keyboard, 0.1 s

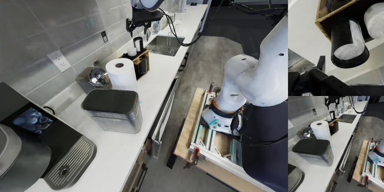R -56 235 726, -16 92 35, -93 -2 -38, 85. Camera 539, -6 76 65, 100 8 0

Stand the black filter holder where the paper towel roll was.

> x1
